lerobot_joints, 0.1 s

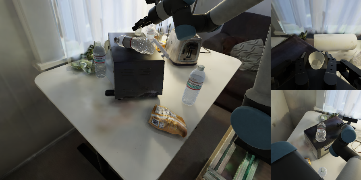R joints -202 -72 115 -182 -69 -17, 691 -43 246, 80 7 -60, 9 -100 0, 45. Camera 138 570 476, 52 -59 -62, -72 -69 6
{"j1.pos": -202.5, "j2.pos": -72.5, "j3.pos": 115.2, "j4.pos": -182.3, "j5.pos": -68.5, "j6.pos": -17.4, "grip.pos": 53}

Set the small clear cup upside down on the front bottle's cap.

{"j1.pos": -204.1, "j2.pos": -68.8, "j3.pos": 119.3, "j4.pos": -199.1, "j5.pos": -64.7, "j6.pos": -14.6, "grip.pos": 53}
